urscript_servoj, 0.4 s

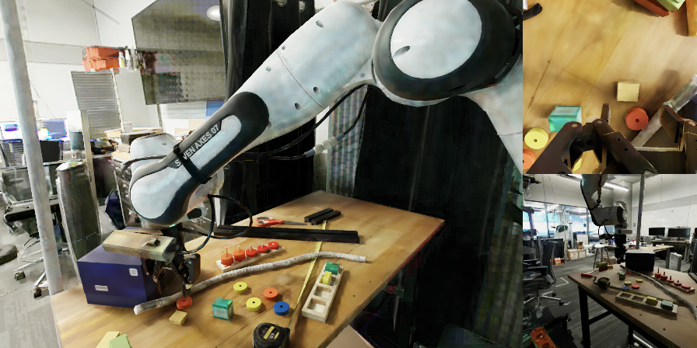R joints 16 30 8 -98 -6 128 89, 622 253 78, 0 -1 -100, 89 46 -1, 54. Camera 93 461 471, 71 -65 -25, -68 -73 -5
servoj([0.2769, 0.5278, 0.1314, -1.7073, -0.1084, 2.2338, 1.5486])
rq_move(83)

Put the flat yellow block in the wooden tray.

servoj([0.2793, 0.5913, 0.1254, -1.7186, -0.1177, 2.3091, 1.5526])
